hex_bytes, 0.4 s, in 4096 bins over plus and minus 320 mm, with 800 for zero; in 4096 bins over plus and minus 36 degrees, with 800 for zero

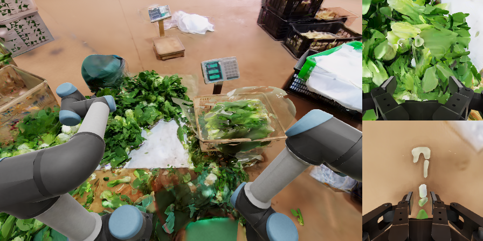R 686 958 503, 0 100 0, -12 0 -99, 28. L -476 759 620, 14 98 13, 65 0 -76, 85. Camera 987, -1 77 64, 100 1 0

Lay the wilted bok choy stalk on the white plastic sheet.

801800769800800800FFF800800800800800800006
